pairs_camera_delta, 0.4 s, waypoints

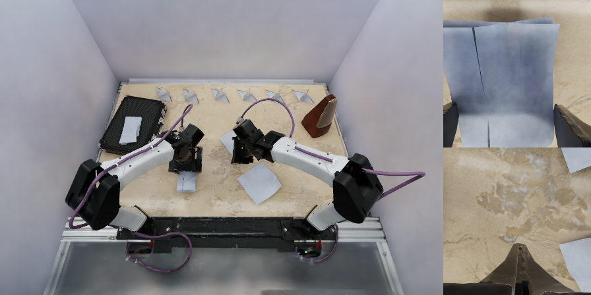R 46 52 838, -37 11 92, 93 9 36, 0. L -138 95 847, -2 27 96, 100 3 1, 69. Camera 856, 0 -48 -88

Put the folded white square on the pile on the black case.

L: position x=-66 y=-74 z=-26 rotation rx=-0.7 ry=+2.1 rz=+3.4 grip=-6
